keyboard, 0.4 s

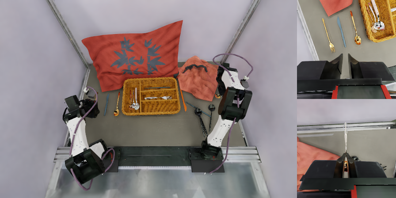R 476 866 517, 60 80 -7, -6 -4 -100, 5. L -354 826 402, 19 71 67, 97 -1 -26, 19. Camera 963, -3 86 50, 100 4 0

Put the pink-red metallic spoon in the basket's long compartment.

R> a1 f1 x5 L> x1
